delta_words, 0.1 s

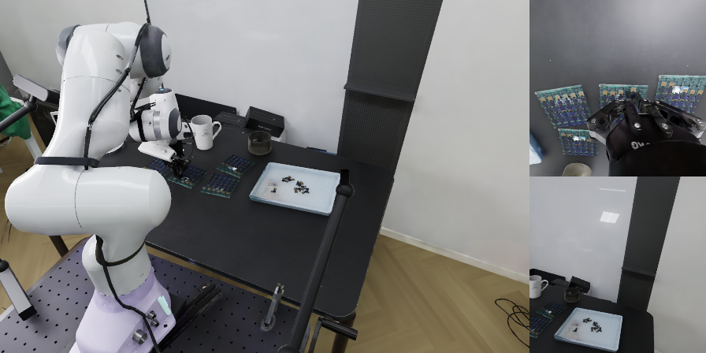R -340 838 1049, 0 100 0, -89 0 46, 17. Camera 862, -1 63 78, 100 1 0

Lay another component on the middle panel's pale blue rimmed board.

R right 9 up 3 away 5 tipnear 1 cw 2 close 17
